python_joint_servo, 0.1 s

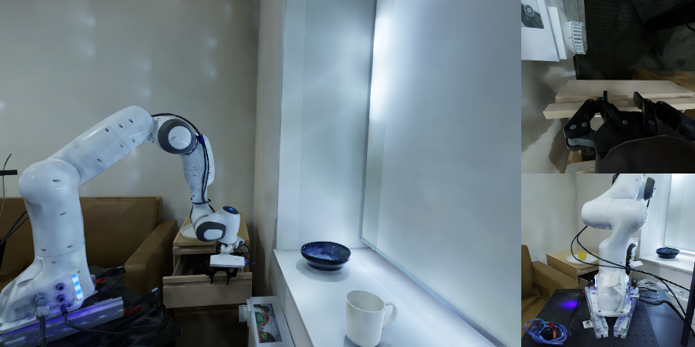R joints -24 52 12 -118 12 167 -75, 517 -76 111, 1 22 -98, -71 69 15, 60. Camera -207 -845 719, 79 60 -13, 61 -80 0
arm.servo_j([-0.423, 0.911, 0.204, -2.063, 0.208, 2.908, -1.317])
arm.gripper.move(0.060)

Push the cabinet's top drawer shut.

arm.servo_j([-0.425, 1.007, 0.287, -1.916, 0.223, 2.876, -1.310])
